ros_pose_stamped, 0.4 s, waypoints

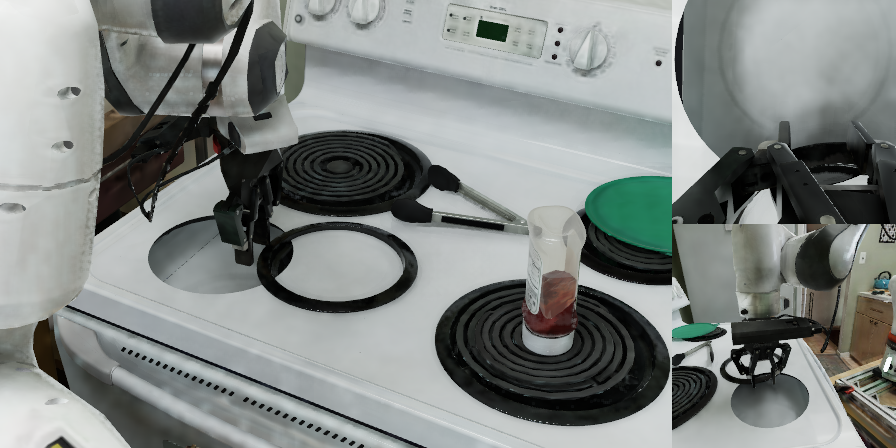R 562 -19 9, 0 0 -100, 98 -19 0, 45. Camera -429 -316 687, 83 16 -53, 19 -98 0
pose: {position: {x: 0.5616, y: -0.0188, z: 0.0088}, orientation: {x: -0.770, y: -0.638, z: 0.001, w: 0.002}}
gripper: {position: 0.0454}

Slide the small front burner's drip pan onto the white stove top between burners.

pose: {position: {x: 0.5593, y: -0.0387, z: 0.0108}, orientation: {x: -0.768, y: -0.640, z: -0.010, w: 0.011}}
gripper: {position: 0.0453}
